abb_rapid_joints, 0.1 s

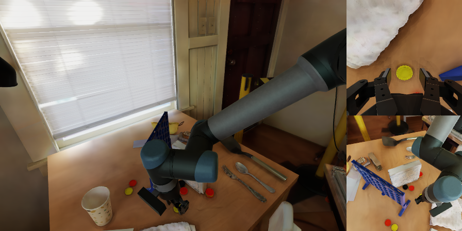R joints -170 -51 91 -125 -101 -64, 623 200 31, -5 -20 -98, 97 -26 0, 48. Camera 424 532 591, 42 -78 -46, -89 -45 -6
MoveAbsJ [-169.9,-50.9,90.9,-125.0,-101.0,-64.4], vmax, fine, tool0;
g_MoveTo 48.4;

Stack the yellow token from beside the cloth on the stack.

MoveAbsJ [-170.2,-50.4,91.5,-126.0,-101.0,-64.5], vmax, fine, tool0;
